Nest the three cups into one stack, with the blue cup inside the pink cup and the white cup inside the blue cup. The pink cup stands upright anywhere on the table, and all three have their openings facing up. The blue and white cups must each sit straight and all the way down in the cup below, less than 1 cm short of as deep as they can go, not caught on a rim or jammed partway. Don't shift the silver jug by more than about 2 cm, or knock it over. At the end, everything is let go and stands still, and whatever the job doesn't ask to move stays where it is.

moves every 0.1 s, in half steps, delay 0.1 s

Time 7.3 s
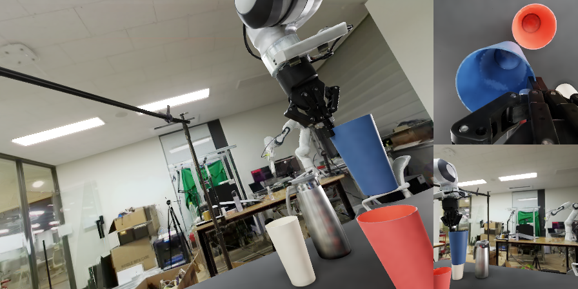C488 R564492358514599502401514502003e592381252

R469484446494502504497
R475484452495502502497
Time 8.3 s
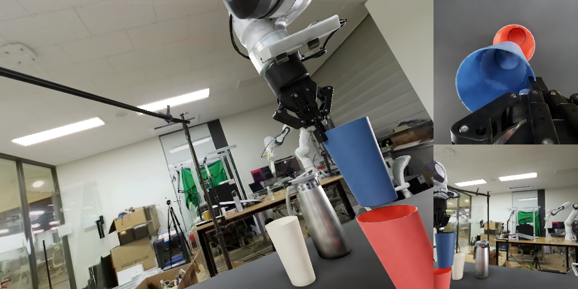C488 R556494350514599501401513502003e592381248

R488482473
R490480476
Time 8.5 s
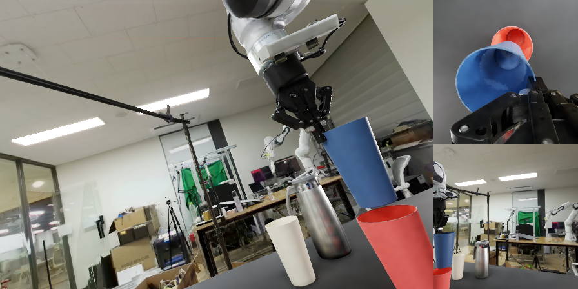C488 R555494349514599501401514502003e592381247

R492480477
R492480477
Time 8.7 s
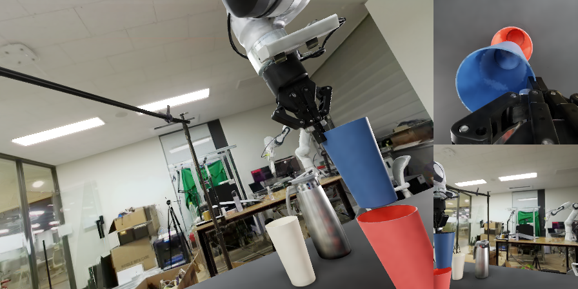C488 R555494349513599501401513502003e592381247

R494482478
R499486482
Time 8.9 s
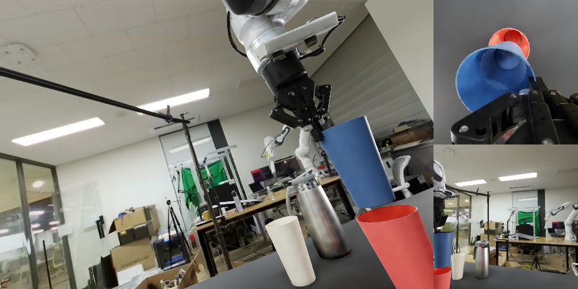C488 R554493348512599501401512503003e592381246

R502492490
R504498495
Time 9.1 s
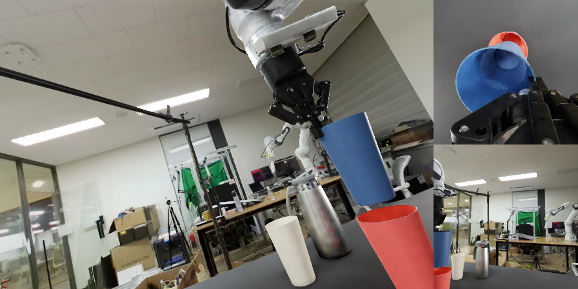C488 R553491346512599501401512503003e592381244

R504502502
R501504503
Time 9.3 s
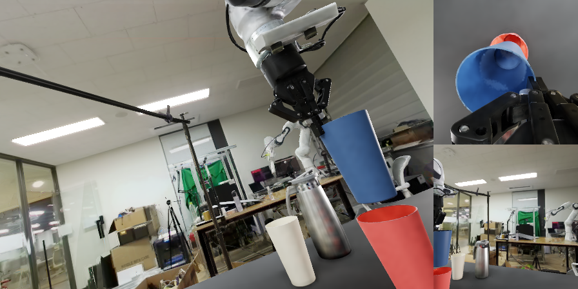C488 R554491346512599500401512503003e593381244

R499504502
R498504504
